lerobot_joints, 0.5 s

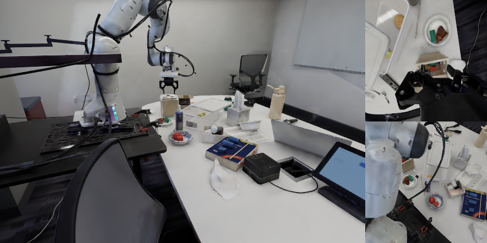R joints 12 38 26 -116 -30 147 -5, 454 381 193, 1 0 -100, -90 44 -1, 78. Camera -42 -1002 580, 37 84 -39, 92 -40 0
{"j1.pos": 12.5, "j2.pos": 38.1, "j3.pos": 26.5, "j4.pos": -115.8, "j5.pos": -30.2, "j6.pos": 147.3, "j7.pos": -4.9, "grip.pos": 88}

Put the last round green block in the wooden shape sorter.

{"j1.pos": 17.6, "j2.pos": 29.9, "j3.pos": 16.9, "j4.pos": -132.1, "j5.pos": -27.5, "j6.pos": 162.4, "j7.pos": 31.0, "grip.pos": 88}
